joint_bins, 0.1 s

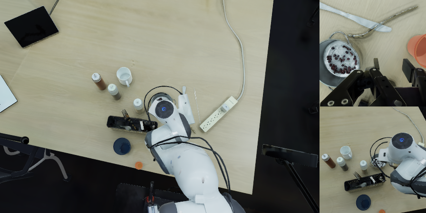R joints -8 18 19 -133 -30 151 -78, 528 97 128, 11 -12 -99, -92 -39 -5, 43. Camera 286 120 1284, 25 4 -97, 16 -99 0

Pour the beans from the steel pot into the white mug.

132 130 127 131 120 127 127 127
